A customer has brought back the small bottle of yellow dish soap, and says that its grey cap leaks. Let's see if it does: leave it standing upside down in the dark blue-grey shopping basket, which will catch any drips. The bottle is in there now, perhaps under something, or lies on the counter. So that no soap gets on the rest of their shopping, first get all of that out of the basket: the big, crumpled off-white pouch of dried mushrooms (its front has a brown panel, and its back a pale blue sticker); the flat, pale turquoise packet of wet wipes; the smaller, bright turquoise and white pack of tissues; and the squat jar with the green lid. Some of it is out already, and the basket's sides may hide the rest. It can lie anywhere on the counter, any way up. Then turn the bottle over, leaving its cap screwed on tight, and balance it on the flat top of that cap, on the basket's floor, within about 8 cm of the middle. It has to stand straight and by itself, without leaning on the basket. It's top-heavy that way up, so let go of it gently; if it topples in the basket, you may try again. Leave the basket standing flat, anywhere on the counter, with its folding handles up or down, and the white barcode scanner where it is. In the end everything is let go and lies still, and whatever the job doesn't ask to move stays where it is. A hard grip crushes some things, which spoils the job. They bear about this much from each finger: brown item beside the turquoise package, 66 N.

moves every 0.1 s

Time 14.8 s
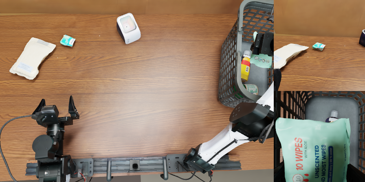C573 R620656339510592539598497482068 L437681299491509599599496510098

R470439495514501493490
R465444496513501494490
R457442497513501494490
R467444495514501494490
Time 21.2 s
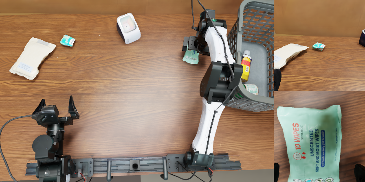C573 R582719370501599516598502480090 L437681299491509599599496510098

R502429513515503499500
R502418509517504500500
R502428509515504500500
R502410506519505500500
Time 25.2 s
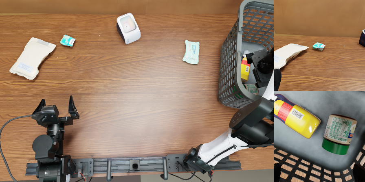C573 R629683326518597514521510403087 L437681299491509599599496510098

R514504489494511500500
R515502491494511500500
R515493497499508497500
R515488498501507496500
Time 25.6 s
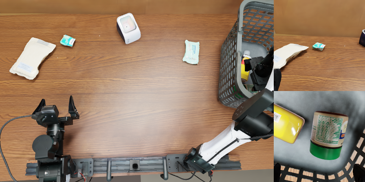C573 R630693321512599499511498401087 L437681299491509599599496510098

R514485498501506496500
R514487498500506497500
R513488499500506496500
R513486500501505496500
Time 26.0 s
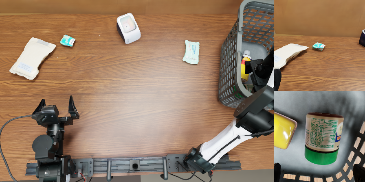C573 R632696320509599493506492400087 L437681299491509599599496510098

R513484500502505496500
R513484500502504496500
R513485500502504496500
R511483501502503495500
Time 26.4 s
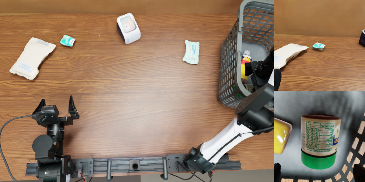C573 R633698319507599489503489401087 L437681299491509599599496510098

R511481502503502494500
R510479503504502494500
R510478504505501494500
R509478504505501494500
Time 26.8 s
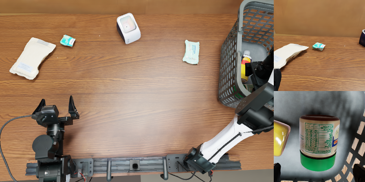C573 R633698319508599488502488401087 L437681299491509599599496510098

R509479503505501494500
R507481502504501495500
R505484501504501496500
R503485501503500497500
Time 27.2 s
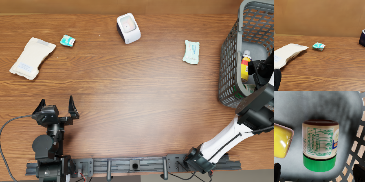C573 R635696319510599490501490401087 L437681299491509599599496510098

R501488500503500498500
R501490501
R500494500
hold
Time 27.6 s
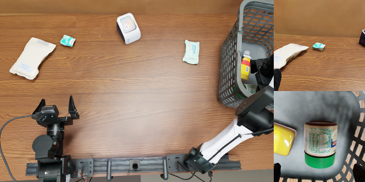C573 R636693319512599492500492400087 L437681299491509599599496510098

hold
R499502500
hold
R499502500
R499502499
R499502499
R499502499
R499502499
R499502499
R499502500
R499502499
R499502500
R499502500
R498512497499500501493
R497522495499501501493
R497533493
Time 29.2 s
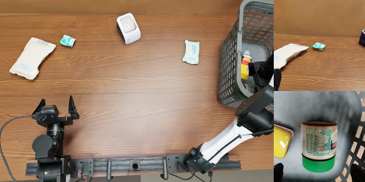C573 R635698318512599491500491400081 L437681299491509599599496510098

R498533493
R499527493
R500521495
R501517497
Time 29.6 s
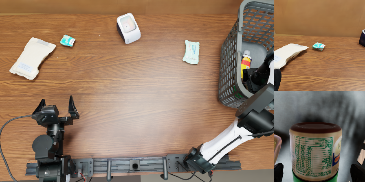C573 R635707316511599490499490400081 L437681299491509599599496510098

R501514498
R501511499
R501510499
R501508500
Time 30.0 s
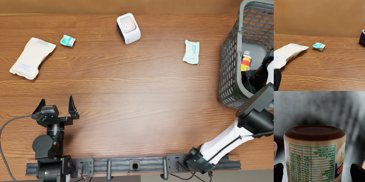C573 R635712315511599491499491400081 L437681299491509599599496510098

R501509499
R501509499
R501510499
R501509499
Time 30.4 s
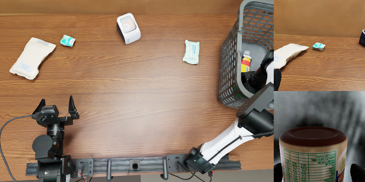C573 R635713315512599491498491400081 L437681299491509599599496510098

R501507500
R500506500499500501493
R500506500499500501493
R500506500499500501486
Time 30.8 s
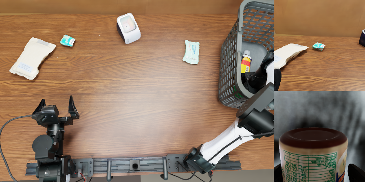C573 R636714315512599491498491400072 L437681299491509599599496510098

R500506500499500501486
R500506500499500500486
R500506500499500500486
R500506500499500501493
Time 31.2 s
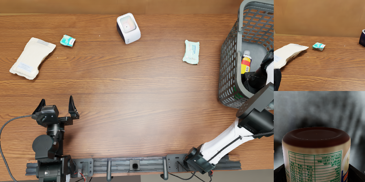C573 R636714315512599491498491400066 L437681299491509599599496510098

R500506500499500501493
R500506500499500500493
R500505500
R500505499
R500505500
R500505499
R500505499
R500505499
R500505499
R500491499
R500477500
R499454503501497499490
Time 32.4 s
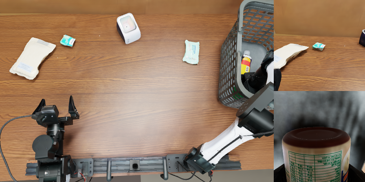C573 R635713314510599489499489401066 L437681299491509599599496510098

R500431510505494495490
R500415516511488490490
R500430514512490490490
R495422513514486489490
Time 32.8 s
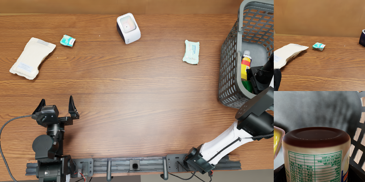C573 R634698316512599492505492401066 L437681299491509599599496510098

R491415508514484488490
R492429506512487490490
R490420505514485489490
R485416501513483488490
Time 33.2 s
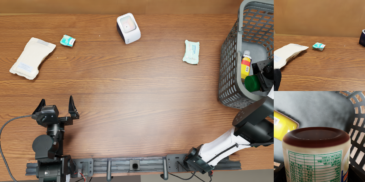C573 R633682317518598501517498402066 L437681299491509599599496510098

R486431501512486490490
R482423501514484489490
R474420497515482488490
R466413496516479487490
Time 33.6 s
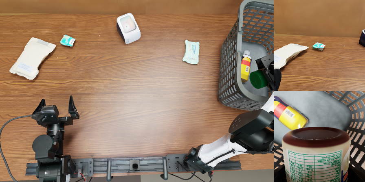C573 R628666316524596512532503405066 L437681299491509599599496510098

R471427496515483489490
R466430495515482489490
R458435492514481490490
R449440493513479491490
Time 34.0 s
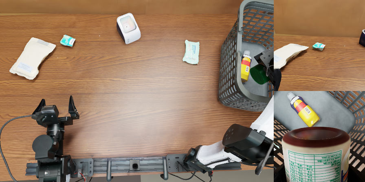C573 R618651316528593525549509413066 L437681299491509599599496510098

R448443491514480492490
R450450489513482493490
R463461489510487495490
R462473488507488497490
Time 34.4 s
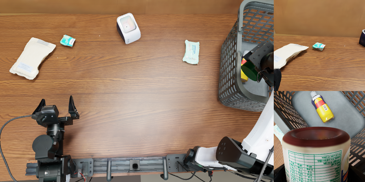C573 R605642316527589537563512424066 L437681299491509599599496510098

R458481487505487497490
R450484485505485498490
R462486484505489498490
R467494483503491498490
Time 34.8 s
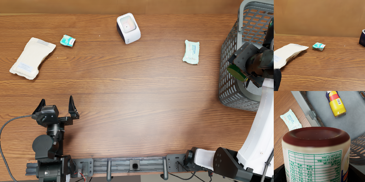C573 R591641315522588541574513434066 L437681299491509599599496510098

R466504483500491498490
R461509484499489499490
R473502486501493498490
R478506486501494498490
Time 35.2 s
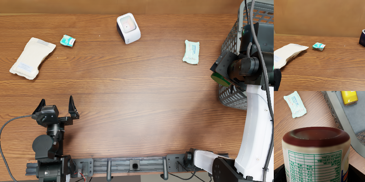C573 R580647312516591538582509443066 L437681299491509599599496510098

R480512487501493497490
R476520485498492498490
R482512487500494498490
R487514489500495498490
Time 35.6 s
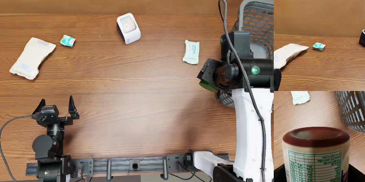C573 R573657310514593533587505450066 L437681299491509599599496510098

R490518490500494498490
R489526488497492498490
R491517490499494498490
R493518491499493498490
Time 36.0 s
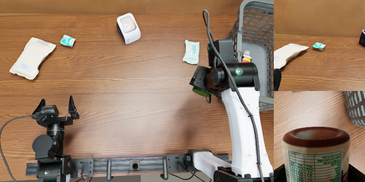C573 R570668309513595527589501455066 L437681299491509599599496510098

R494521493499492498490
R495528492497491498490
R495519493498492499490
R496520493498492499490
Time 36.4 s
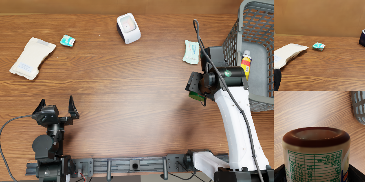C573 R569679308512597523592497461066 L437681299491509599599496510098

R496525495497491500490
R495533494495490500490
R495523495496492501490
R495525495496492501490
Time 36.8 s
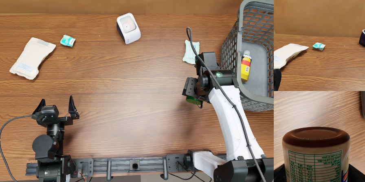C573 R569689307512598517594495467066 L437681299491509599599496510098

R495528496496491501490
R495535495494491501490
R496526494495492501490
R496525496497493501490
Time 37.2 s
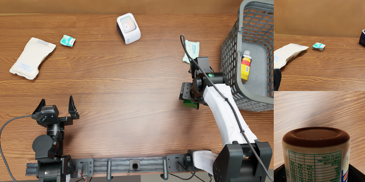C573 R568702306510599511597493475066 L437681299491509599599496510098

R495525498498494501490
R495528497497494501490
R495520495497495501490
R495514497500496501490
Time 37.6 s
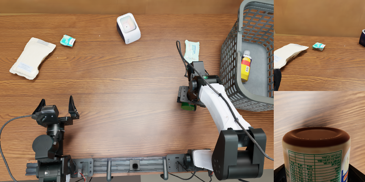C573 R568712305510599508597492479066 L437681299491509599599496510098

R495511499501497501490
R495511499
R495510498
R495507499
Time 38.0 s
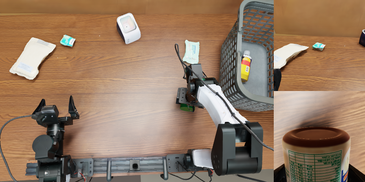C573 R568718305510599508598492479066 L437681299491509599599496510098

R495505499
R495504499
R495502499
R495502500
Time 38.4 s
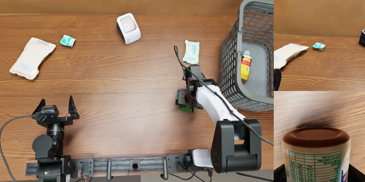C573 R568720305510599508598492479066 L437681299491509599599496510098

R495503500
R495503499501498501525
R495502497500498501525
R495500497500498501515
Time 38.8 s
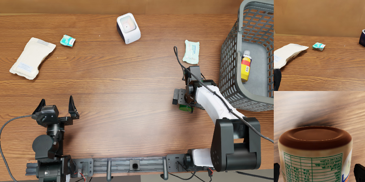C573 R568722305510599508598492479090 L437681299491509599599496510098

R495497499
R495497499
R495497499
R496497499
